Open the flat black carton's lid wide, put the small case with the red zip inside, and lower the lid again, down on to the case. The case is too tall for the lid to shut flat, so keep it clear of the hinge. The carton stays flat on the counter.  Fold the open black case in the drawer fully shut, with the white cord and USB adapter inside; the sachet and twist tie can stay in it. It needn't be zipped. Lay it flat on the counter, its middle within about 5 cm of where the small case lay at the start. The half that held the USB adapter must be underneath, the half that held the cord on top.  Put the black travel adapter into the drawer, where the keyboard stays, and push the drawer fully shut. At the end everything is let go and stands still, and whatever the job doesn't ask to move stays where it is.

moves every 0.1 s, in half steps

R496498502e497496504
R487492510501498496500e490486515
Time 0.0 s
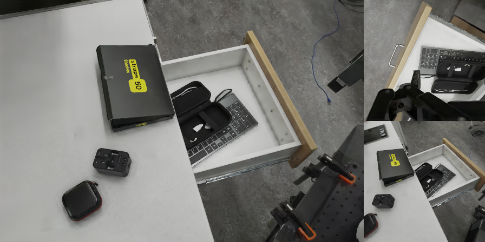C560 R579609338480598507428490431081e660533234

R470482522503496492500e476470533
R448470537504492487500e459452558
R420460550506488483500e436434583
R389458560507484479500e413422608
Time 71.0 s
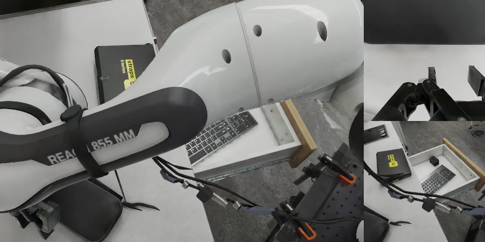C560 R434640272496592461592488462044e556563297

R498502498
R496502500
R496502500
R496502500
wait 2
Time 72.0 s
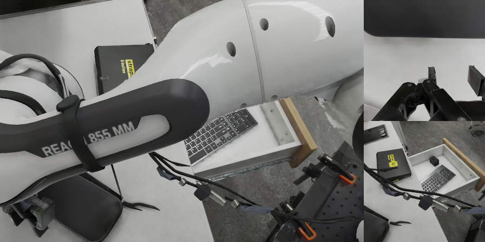C560 R434634273494592460592489462044e558560297

R618446572498514498490
R655474594500518498490
R678502603502520500486
R692518601504520500494
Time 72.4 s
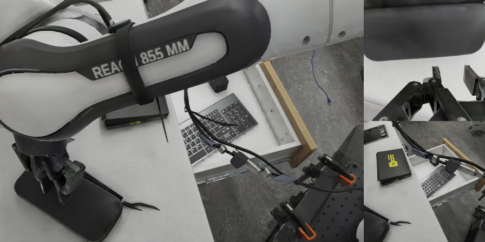C560 R449627288490589456589488455030e572546304

R697526594504522500489
R696526589506522499494
R694526587508522499489
R690524587510522499494
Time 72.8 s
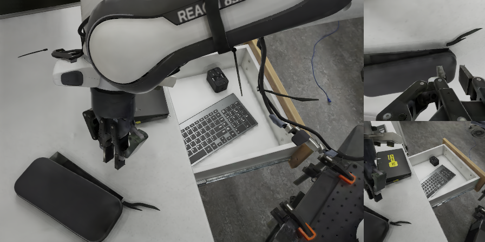C560 R472629304486588454584486447018e591532304

R686524588510522499490
R684524590510524499494
R681526590510526499491
R679530591508528499495
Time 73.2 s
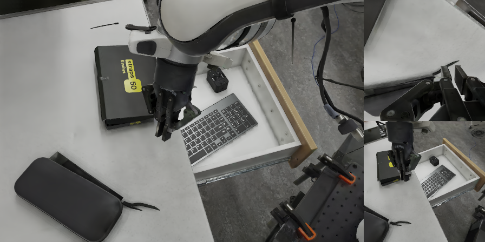C560 R495631319479587455577486438007e603523295

R677534591508530499493
R676536589506532497500
R674538587504534498500
R672540586501536496500
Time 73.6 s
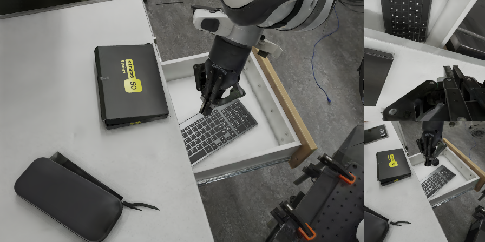C560 R518635336471586459565486426002e610520287

R667544582500538496500
R665546580498542496500
R659548579496544499490
R657550581494546499497
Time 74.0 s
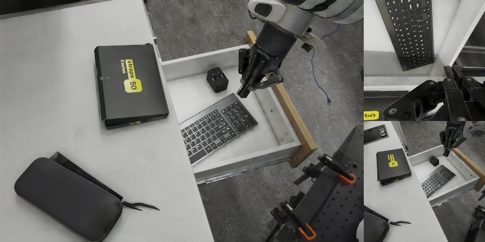C560 R542640351462585463548484414001e614519287

R653552582494546499498
R650556584494548499500
R644560585494548501500
R640564587492548501500
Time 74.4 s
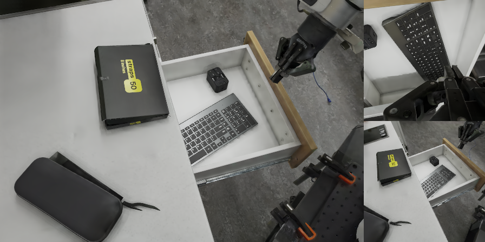C560 R565645366452583471525482405000e619520292

R638568588492546501500
R636568592490546501500
R620584588490542501500
R605604586490540501500
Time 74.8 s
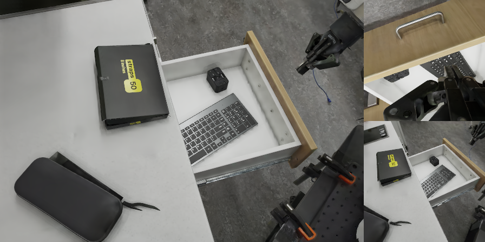C560 R586653380446582481502478402000e625523301

R566634562492530501500
R535658540494520501500
R502670518496508500500
R484672504
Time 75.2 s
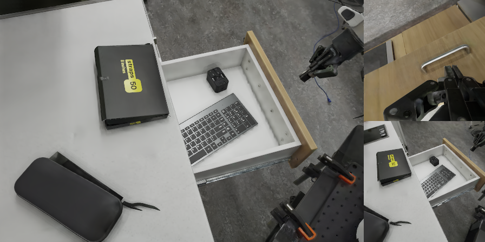C560 R594673386443581485491476403000e630531316

R478646501
R474622501
R476576503
R480542504
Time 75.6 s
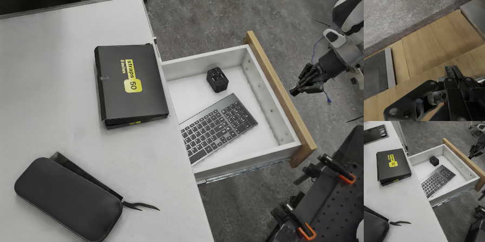C560 R593690386443581484491474404000e631540328

R484518504
R486506502
R488504498
R487506494
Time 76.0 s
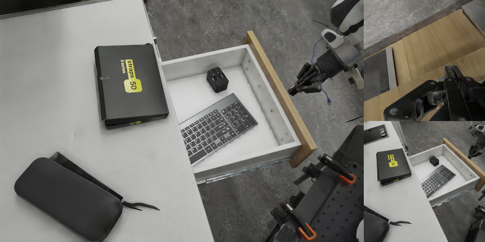C560 R592691387443581484491475403000e631542329

R489506491
R495506491
R499504490
R503502492
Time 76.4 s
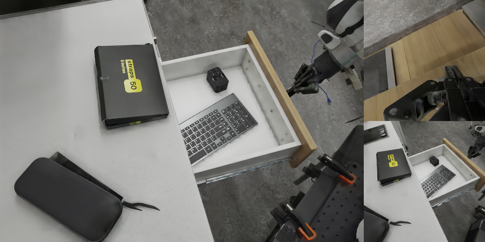C560 R591691386443581484492476403000e631542329

R505500495
R504498498
hold
hold
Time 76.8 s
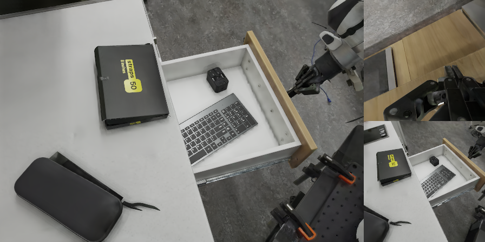C560 R591692386443581484491475403000e631542329

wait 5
R483498494
R465498490
R446498485
R437498482
R418498476
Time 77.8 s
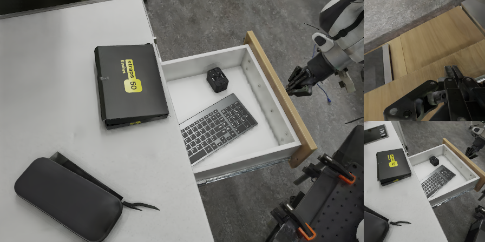C560 R584692384443581485492476403000e629542329

R406498471
R381494464
R358490457
R343490453494502501500
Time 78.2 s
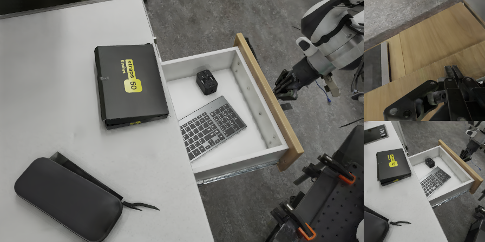C560 R572693381444582486491478403000e624542329

R339490453494502503500
R339490453494500503500
R341490455494500503500
R345490457494502503500
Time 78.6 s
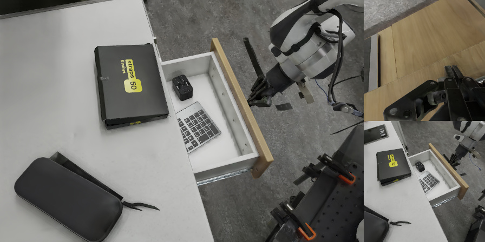C560 R552692374445582486492478403000e616542329

R346492461495502505500
R343494465495502505500
R341496467495502505500
R337498468495504505500
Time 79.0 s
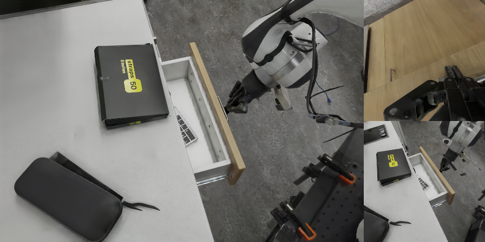C560 R533692368446583486492478403000e609544329

R335498468495504507500
R345498471495504507500
R358498475495504507500
R379498481495504507500
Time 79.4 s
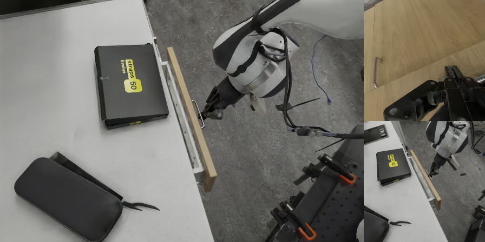C560 R516692363445582485492478403000e601547329

R393498485495504505500
R408498489495504505500
R416500492495504505500
R427500495497502504500
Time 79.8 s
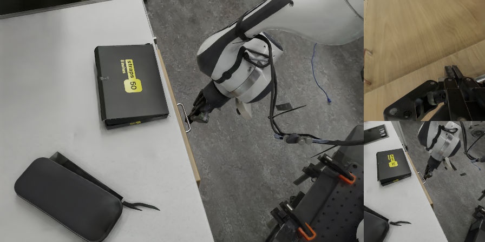C560 R506691361445582485492477403000e596550329

R435500498
R439500499
R442500501
R450500502
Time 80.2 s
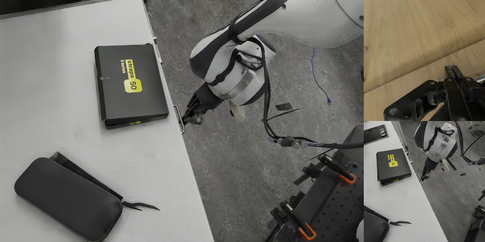C560 R502691359444582485492477403000e594551329

R456500505
R465500506
R469500508
R471500508
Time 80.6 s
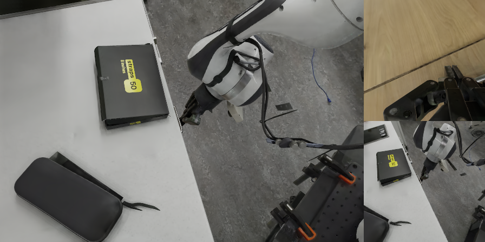C560 R501691359444581485492476403000e593551329

R471500508
R471500508
R477500507
R485498506
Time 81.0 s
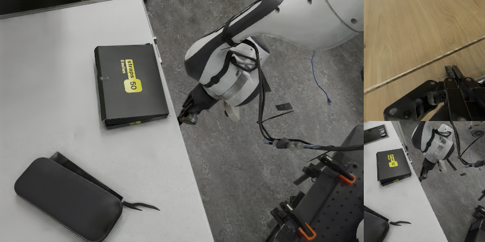C560 R498692360444581485491476403000e592552329

R488496501
R490494499
R492492499
R492492497
R492492497
R492492497
R492492497
R492492497
R492492497
R492492497
R519486506
R548480514
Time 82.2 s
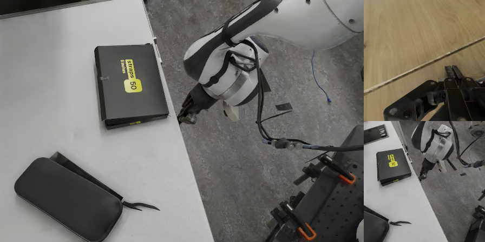C560 R498692361444581485491476403000e593552330

R579458520498500500519
R608438525498500500519
R631408518498498500540
R646386508498496498540
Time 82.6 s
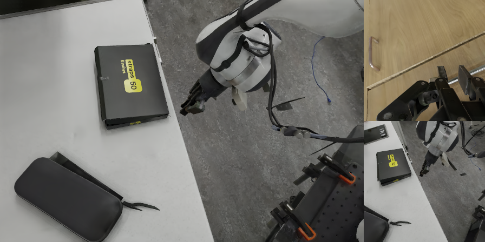C560 R505684368441580486489475404023e598547328

R636392495500494496540
R623406483499494494540
R597444472497496492540
R576476464497496490538
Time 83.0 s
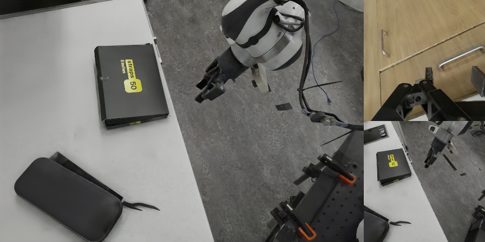C560 R514669371440579487491476403055e605536320

R564500464497496490530
R557510469495498493522
R553512473495498495513
R549510476495498495505
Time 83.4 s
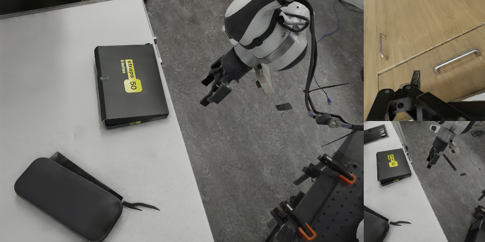C560 R517670369442580485491476403081e606535318

R544506480
R533502486
R519498492
R505498495
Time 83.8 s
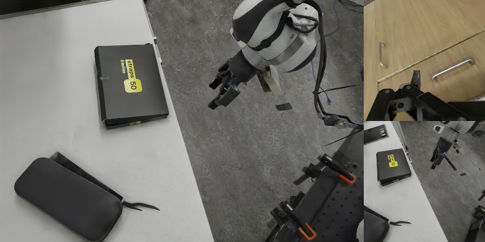C560 R522670367443581484490474404081e607533316

hold
R494502501
R494502503
R494502503
R494502503
R494502503
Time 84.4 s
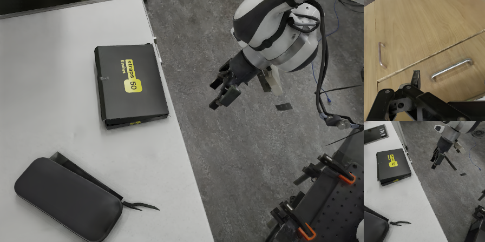C560 R522670367444581484491475404081e607532315

R494502503
R494502503
R494502503
R494502503
R494502503
R494502503
R494504503
R496504500
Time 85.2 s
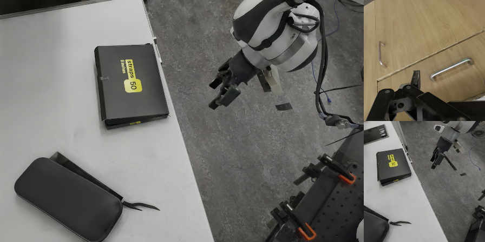C560 R522670367443581484491475404081e607533315

R496504500
hold
hold
hold
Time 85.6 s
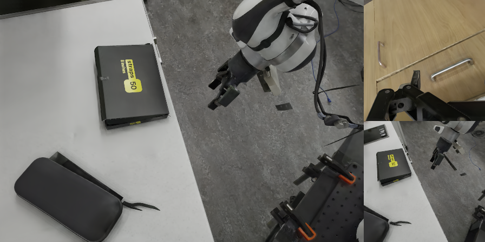C560 R521670367443581484492474404081e607533316

hold
hold
hold
hold
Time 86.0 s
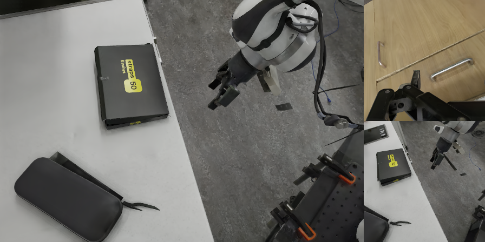C560 R521670367443581484492474404081e607533316

done
